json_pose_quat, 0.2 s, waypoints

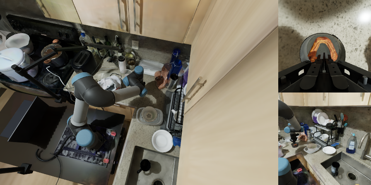R 640 37 61, 0 0 -100, -70 71 0, 1. Camera 144 -368 1198, 35 28 -89, 64 -77 1
{"arm": {"position": [0.640, 0.037, 0.061], "rotation": [0.001, -0.380, 0.925, 0.001], "gripper": 0.001}}

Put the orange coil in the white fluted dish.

{"arm": {"position": [0.639, 0.034, 0.042], "rotation": [0.002, -0.379, 0.926, 0.000], "gripper": 0.000}}
